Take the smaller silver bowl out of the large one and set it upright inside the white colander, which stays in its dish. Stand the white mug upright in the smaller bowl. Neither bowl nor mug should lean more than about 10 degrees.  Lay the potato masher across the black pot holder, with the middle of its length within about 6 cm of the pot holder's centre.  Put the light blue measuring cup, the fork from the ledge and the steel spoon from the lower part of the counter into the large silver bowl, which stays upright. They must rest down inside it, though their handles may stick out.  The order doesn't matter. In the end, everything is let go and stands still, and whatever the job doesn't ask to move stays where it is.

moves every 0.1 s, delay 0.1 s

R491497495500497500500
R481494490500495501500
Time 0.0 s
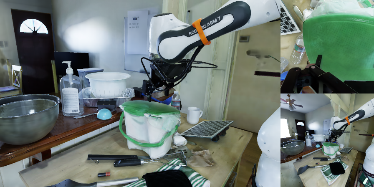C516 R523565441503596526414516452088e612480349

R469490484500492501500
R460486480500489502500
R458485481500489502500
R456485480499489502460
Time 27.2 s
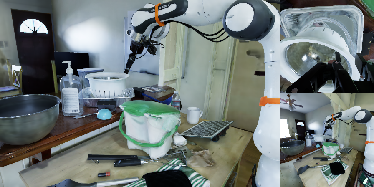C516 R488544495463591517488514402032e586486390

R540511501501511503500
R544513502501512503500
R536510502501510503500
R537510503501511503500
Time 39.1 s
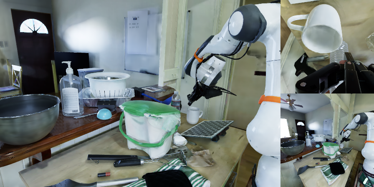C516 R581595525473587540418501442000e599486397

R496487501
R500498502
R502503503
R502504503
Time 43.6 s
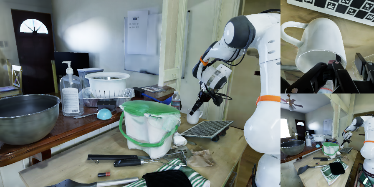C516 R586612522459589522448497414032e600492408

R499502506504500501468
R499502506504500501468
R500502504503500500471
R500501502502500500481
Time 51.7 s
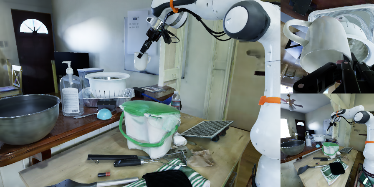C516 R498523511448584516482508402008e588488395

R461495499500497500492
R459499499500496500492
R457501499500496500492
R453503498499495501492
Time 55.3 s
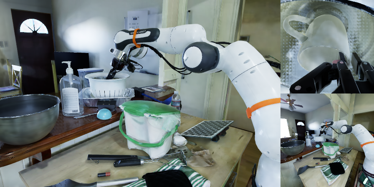C516 R452566507451587499499498400019e563516416

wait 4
R502493499
R504487499
R509476499500501501500
R515466498
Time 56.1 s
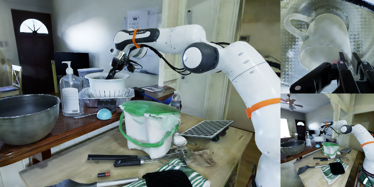C516 R452564507450587500499500400019e564515416

R521457491499506499500
R526451484497511498500
R525460479496514497500
R525472475495515495500
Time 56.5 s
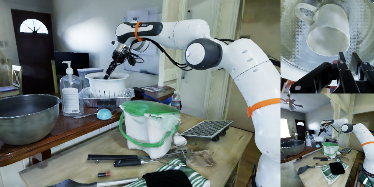C516 R454550507448585505493501400019e565511413

R522488478495511495500
R519500484496508495500
R517506490497506496500
R516507494497505496500
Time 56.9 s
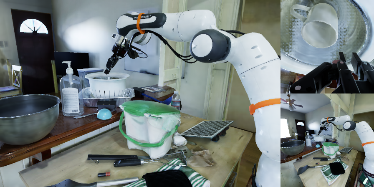C516 R455546503450586506487499401019e568506409

R515506495498504497500
R513503496498504497500
R511502495499503498500
R508504495
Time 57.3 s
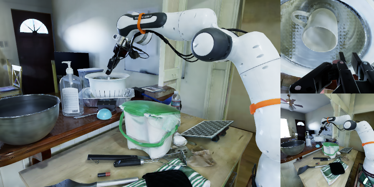C516 R458546503451587507484498401019e568504408

R505506495
R502506497
R500505499
R498502501
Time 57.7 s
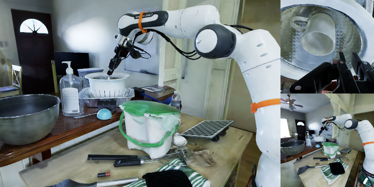C516 R460547501453588506483498402019e570502407

R498500502
R498499502
R498498502
R498499502
R498499501
R498499501
R498499501
R498499501
R498499501
R498499501
R499500501
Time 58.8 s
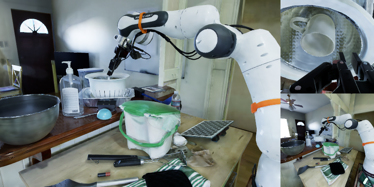C516 R459547501452588507483498402019e570502407

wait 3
R499500497499503499500
R499499493498506499500
R500497486497513497500
R502496480496518496500
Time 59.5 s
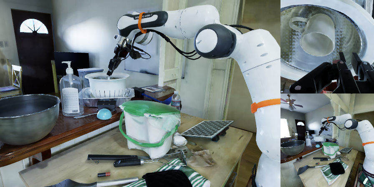C516 R459547500453588507479497402019e569502406

R504494474496523495531
R507493469496525495531
R511494467495527494527
R514496466495527494518
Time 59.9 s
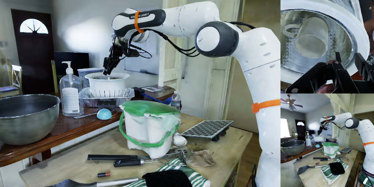C516 R456545494460591513458495409041e568499401

R516498467495528494509
R516501467494528494500
R517503467494528494500
R517505467493527494500
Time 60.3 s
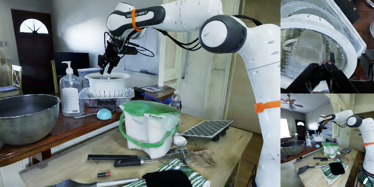C516 R456544486468593519435494424050e568496395

R517507468493527494500
R517508469493527494500
R517511470493528493500
R516513471493528493500
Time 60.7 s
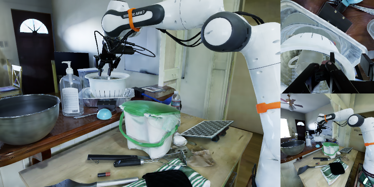C516 R457546478478595521418493443050e567495392

R515516473494528493500
R513519476494527494500
R511526479494527494500
R509533481493528494500
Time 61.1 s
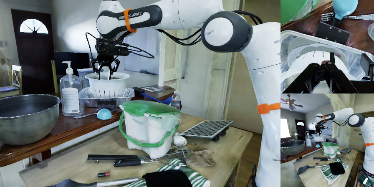C516 R458550471488597520406495467050e565496390

R508538487494524494500
R507538491495519495500
R507534495497515496500
R508528496497512496500
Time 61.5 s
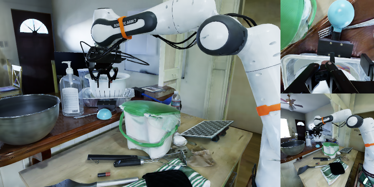C516 R458560468495598517401498486050e561498390

R508519496498509497500
R508515496498506498500
R508513497499504498500
R508513497499504499500
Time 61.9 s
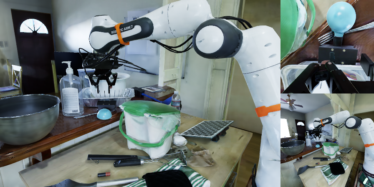C516 R458565468498599516400499492050e560499391

R508513498499503499500
R507514498499503499500
R506514498
R506513498
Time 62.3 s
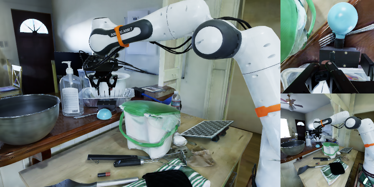C516 R458568468499599516400500493050e559500391

R506510498
R506507498
R506505498
R506504497
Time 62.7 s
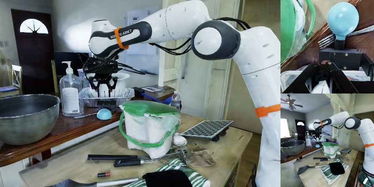C516 R458570468499599515400500493050e559500391

R506504497
R506504497
R506503497
R505501497
R505498497
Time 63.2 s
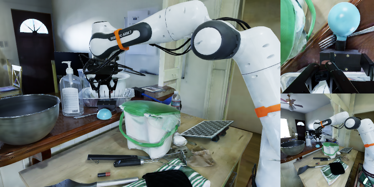C516 R459572469500599515400500495050e559500391

R504497497
R502496497
R501498498
hold
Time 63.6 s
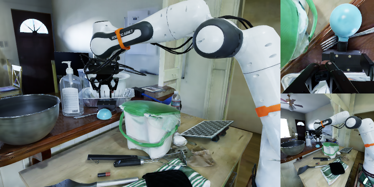C516 R460570468499599515400500495050e560499390

hold
R499502501
R498501501
R498501501
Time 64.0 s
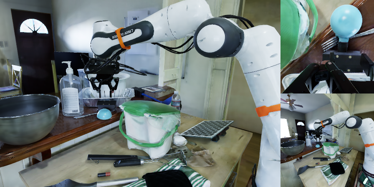C516 R460571468499599515400500495050e560499390

R498500501
R498500501
R498500501
R498500501
R498500501
R498500501
R498500501
R498500501
R498504501500500500493
R497507502500501500493
R497514502501501500495
R497519503
R497524503
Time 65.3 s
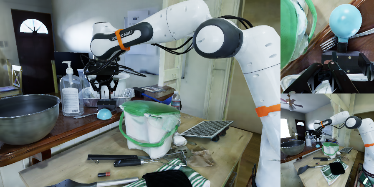C516 R459573468499599516400500496043e559500391

R499528503
R501529504
R502528504
R503525505
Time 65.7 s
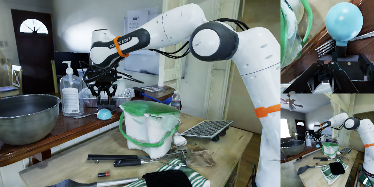C516 R458581469499599516400500496043e558501392

R503522505
R504518505
R504515505
R504512505
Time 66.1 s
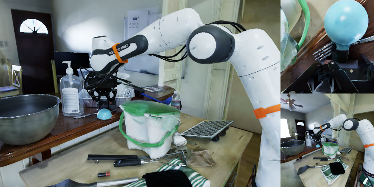C516 R457587471499599516400500496043e556503392

R504510504
R504509503
R504508502
R504506501
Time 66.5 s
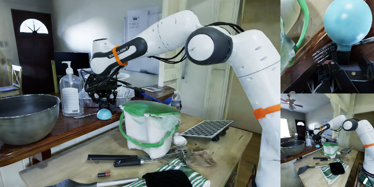C516 R457589472500599516400500496043e556504393

R504505501
R504503500
R504503500
R504502500500500500460
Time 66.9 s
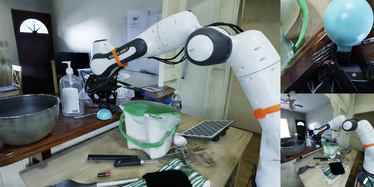C516 R457589472500599516400500496043e555504393

R504502500500500500460
R504502500500500500460
R503501499500500500470
R503500498500500500476
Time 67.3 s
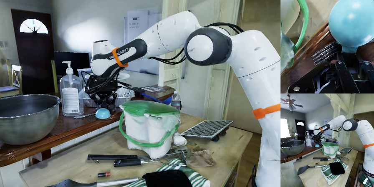C516 R458590472499599516400500496024e556504393

R503500498500500500476
R503500498500500500476
R503500498
R503500498
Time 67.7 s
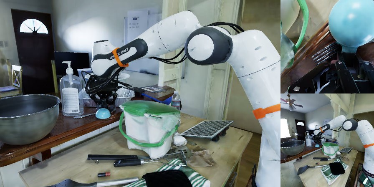C516 R458590472499599517400499496024e556504393

R502500498
hold
hold
hold
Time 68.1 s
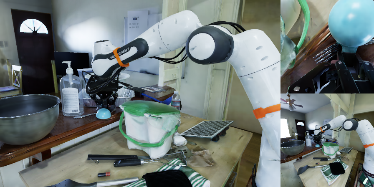C516 R458590472499599516400500496024e556503393

R500498499498501499490
R500496499495500499490
R500492496491500499490
R499488494487500499490
R496486488487500500490
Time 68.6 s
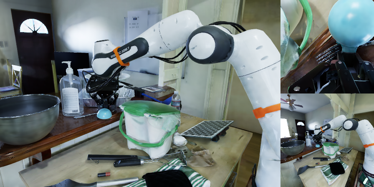C516 R461590470501599512400501498024e557503394

R492485485488498501490
R489482483493498502490
R489478482496497502490
R489464479499497502490
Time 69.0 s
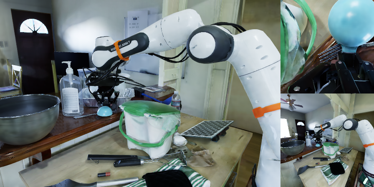C516 R460586466501600505400501498024e558502394

R490451475501498503490
R490449473502498503490
R490452472502499503490
R495468480
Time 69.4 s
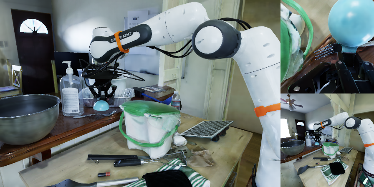C516 R457574459497600506400498496023e560499391

R498483489
R501494497
R502499501
R501498501
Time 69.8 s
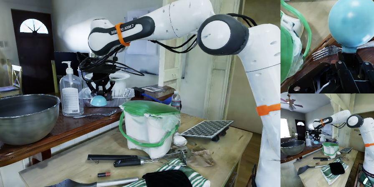C516 R457571456497600506400497496023e562497389

R500497502
R499496502
R499496502
R499496501
R498496500
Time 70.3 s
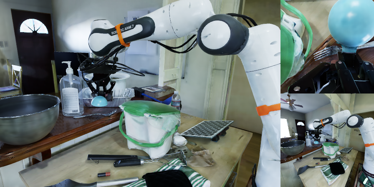C516 R457571457497600507400497496023e562497389

R498497500
R498498500
hold
hold
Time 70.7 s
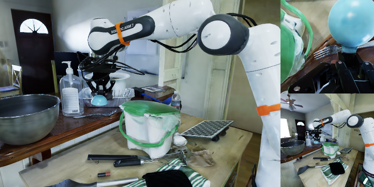C516 R457569456497600507400498496023e561497389

R499502501
R498502501
R498502500
R498502500
R498502500
R498502500
hold
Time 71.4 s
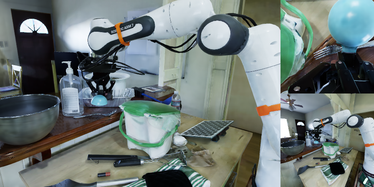C516 R457570456498600507400498496023e561497389

hold
hold
hold
hold
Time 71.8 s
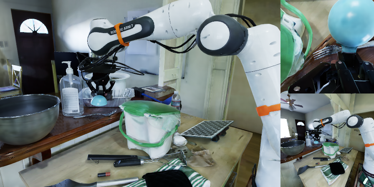C516 R457570456497600507400498496023e561497388

hold
R494494492501499502490
R488488483501499503490
R481481473502498505490
R477476466502498507490
R476473464502498507490
R476472465502498507490
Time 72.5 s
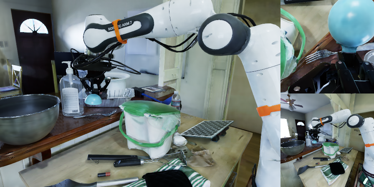C516 R450565448493599508400493493023e561497386

R475472468503497507490
R474474469503497508490
R480480477503498506490
R478481479503498506490
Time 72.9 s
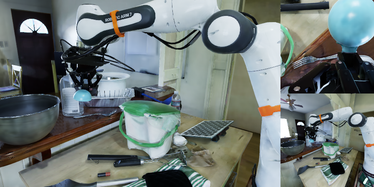C516 R441558438486599509401487490023e561496383

R475481479503498506490
R469479478503498507490
R473482482503498506490
R468485483504498507490
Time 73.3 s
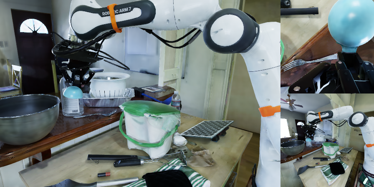C516 R435552430481598510402482487023e559496381

R463488484504498507490
R457489483504497508490
R463492487503498506490
R460496487504497507490
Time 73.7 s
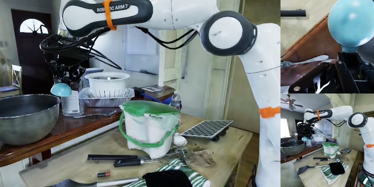C516 R425548424475596511404477484023e556498380

R457499487504497507490
R452501485505497508490
R461501490504498507490
R461509490504497507490
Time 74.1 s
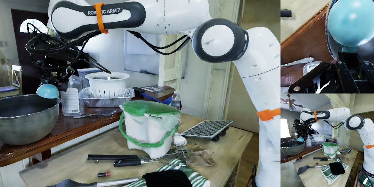C516 R415548419470594513406473480023e551503379

R462516491504497507490
R460520491505496507490
R462528491505496506490
R464534491505496506490
